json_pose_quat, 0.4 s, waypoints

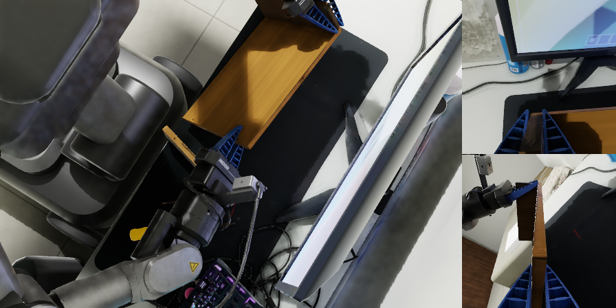R 270 97 126, -8 97 -22, 68 -11 -73, 12. L 319 378 148, 88 -12 -45, -14 -99 1, 15. Camera 385 -123 1209, -10 16 -98, 85 52 0
{"right": {"position": [0.270, 0.097, 0.126], "rotation": [0.593, -0.717, -0.307, -0.201], "gripper": 0.012}, "left": {"position": [0.319, 0.378, 0.148], "rotation": [0.039, 0.850, -0.056, 0.523], "gripper": 0.015}}

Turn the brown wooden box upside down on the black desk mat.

{"right": {"position": [0.272, 0.097, 0.126], "rotation": [0.592, -0.717, -0.307, -0.202], "gripper": 0.050}, "left": {"position": [0.319, 0.378, 0.147], "gripper": 0.010}}
